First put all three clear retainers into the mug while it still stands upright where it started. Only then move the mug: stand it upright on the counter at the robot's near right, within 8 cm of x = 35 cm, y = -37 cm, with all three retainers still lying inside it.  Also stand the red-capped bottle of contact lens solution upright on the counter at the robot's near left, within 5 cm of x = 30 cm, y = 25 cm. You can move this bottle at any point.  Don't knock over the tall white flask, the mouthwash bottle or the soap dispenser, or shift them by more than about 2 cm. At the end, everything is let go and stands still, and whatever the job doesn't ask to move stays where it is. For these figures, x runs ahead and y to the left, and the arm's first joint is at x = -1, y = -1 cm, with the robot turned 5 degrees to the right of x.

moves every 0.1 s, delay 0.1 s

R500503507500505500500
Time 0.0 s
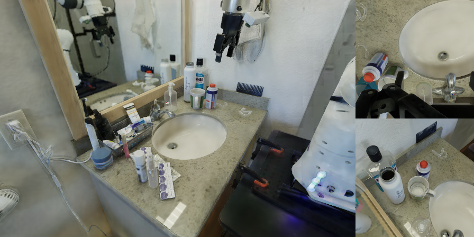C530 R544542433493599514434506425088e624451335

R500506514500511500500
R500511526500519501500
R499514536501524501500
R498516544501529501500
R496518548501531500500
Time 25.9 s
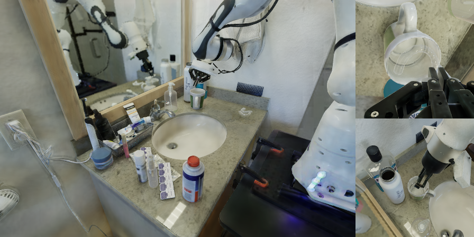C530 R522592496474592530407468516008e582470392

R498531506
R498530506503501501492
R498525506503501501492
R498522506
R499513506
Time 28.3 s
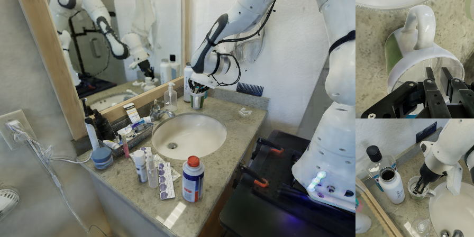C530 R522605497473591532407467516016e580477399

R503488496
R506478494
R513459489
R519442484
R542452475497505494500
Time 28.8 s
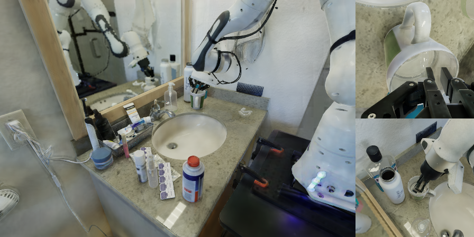C530 R522600497473590534407466515016e581474396

R563468468494509488500
R580493465493514483500
R586512464492518481500
R587524468492519480500
R586530473493520479500
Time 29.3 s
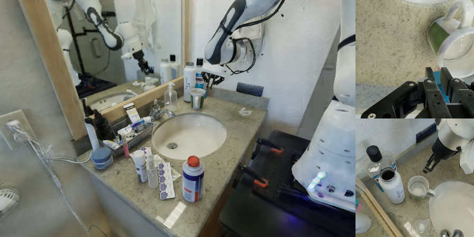C530 R549594489494595530406484531016e583464385

R585531479493520479500
R583533486494520479500
R578533492495519479500
R573534498496518479500
R561529502497515481500
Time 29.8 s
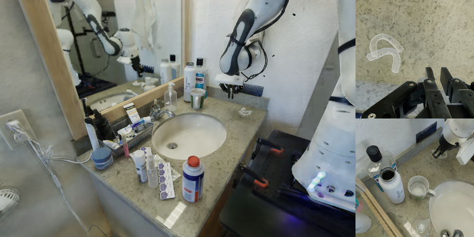C530 R579607481521596520415508552016e579466385

R550524505498513483500
R532513509499508487500
R518504511500505491500
R508498511501503493500
R504495510501502494500
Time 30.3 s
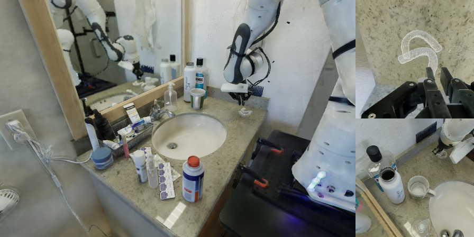C530 R591614480532594514421518559016e574471389

R504494509501502495500
R504494508501502495500
R504496507501502496500
R502498505501501497500
R501500502
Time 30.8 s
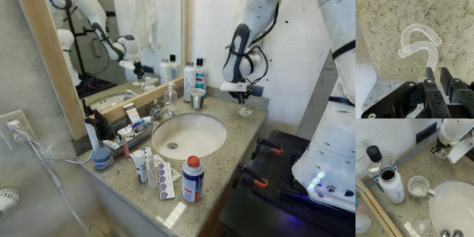C530 R592612482535592514423520560016e573472389

hold
hold
hold
hold
hold
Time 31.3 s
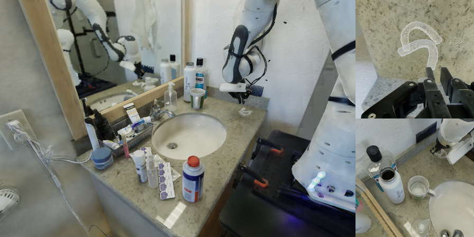C530 R592613482537592515423521561016e572473389

hold
R502508500500500500511
R505517501500501500511
R507523502500501500508
R507528503
R505527505
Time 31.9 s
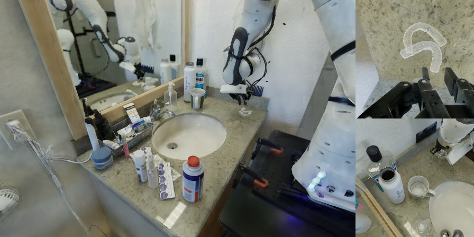C530 R594616482539591514424523561028e571475391

R503525505
R501521505501501503500
R499517505501501503500
R498512505501501504500
R496509505501501504500
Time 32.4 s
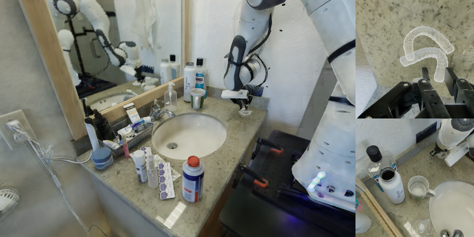C530 R597622482540591513424524560028e569479394

R496507504501501504500
R495506503501501504500
R496506503501501504500
R496506502501501504500
R497505502
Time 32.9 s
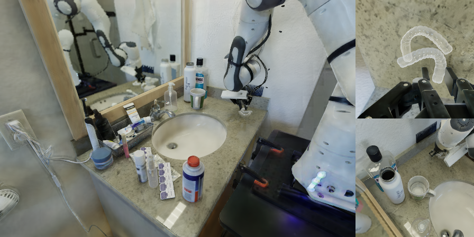C530 R596623483538592514424522562028e570479395

R499503501
hold
hold
R499500500500499500472
R499500500500499499472
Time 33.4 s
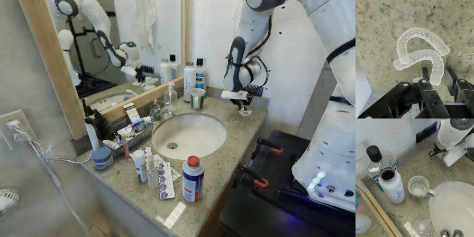C530 R596624483536592514424521562025e570480396

R500500500500500499475
R500500500500500499486
R500499500500500499493
R500499500500500499493
R501499499500500499493
R501499499
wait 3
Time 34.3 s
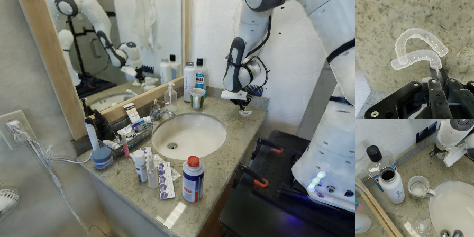C530 R595624483537592514424521561007e570480396

hold
hold
hold
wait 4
R498491497
R496481495
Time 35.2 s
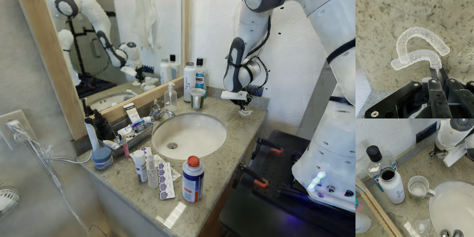C530 R596624483537592514424521561007e569479394

R488465493501501502493
R480452491502502504493
R461444492505504510493
R445442492508506515493
R433444494511508519493
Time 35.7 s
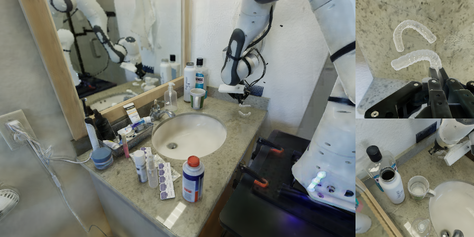C530 R589612485535592518425517564007e570474389

R429447495512510520493
R427452499512510521493
R425455503513511522493
R425460509514511523493
R424462514515511523493
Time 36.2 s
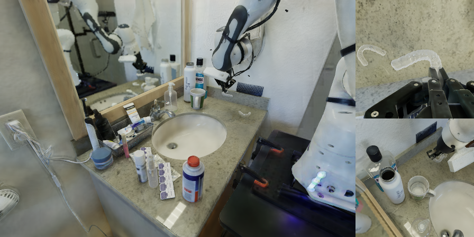C530 R562595487517594530432490572007e574465378

R427468519514510521493
R429474523514510520493
R436482526513509518493
R444489529512508516493
R456497529510507512493
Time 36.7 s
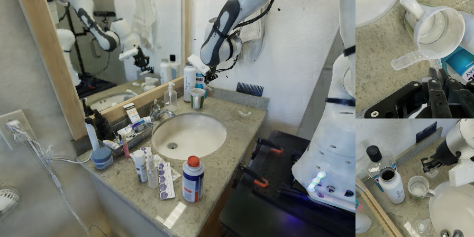C530 R534583492497589545447461575007e572465375

R464502528508506510493
R477503523506504507493
R487502518504503505493
R494500514503502503493
R497498512503502503493
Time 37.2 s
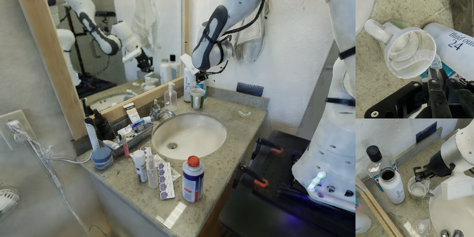C530 R526585497494587550453454575007e567469377

R497497510502501503493
R497497509502501503493
R498498508
R498500505
R498501502
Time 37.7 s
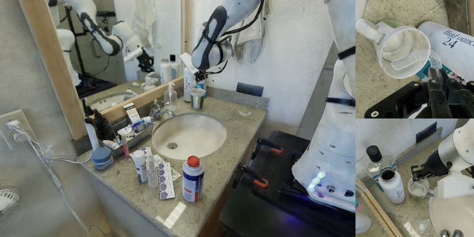C530 R526584500493586551456451575007e566469378

hold
hold
hold
hold
hold
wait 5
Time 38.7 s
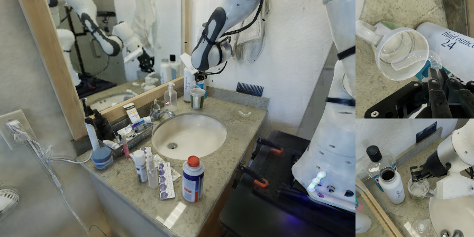C530 R525584500492585551456451575007e566470379

R500507500
R500515500
R500526500
R500534500
R500538501
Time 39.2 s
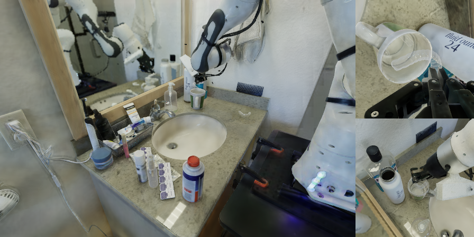C530 R525589499492586551455451575007e565472380

R500539502
R499534502
R498529502
R498519502
R498510502
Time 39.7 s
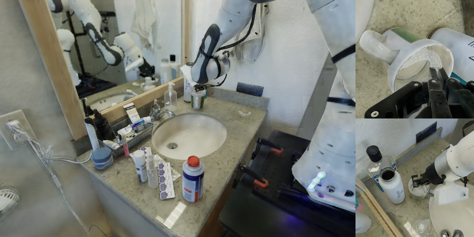C530 R525600499493586551455451575007e562477384

R499504502
R499501502
R499501502
R499501502
R499501502
hold
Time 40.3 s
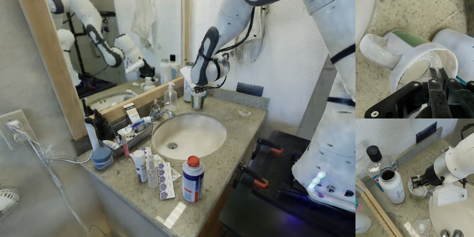C530 R525601499493586551455451575007e561478385

hold
hold
hold
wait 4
R500499500500500500514
R500499500500500500510
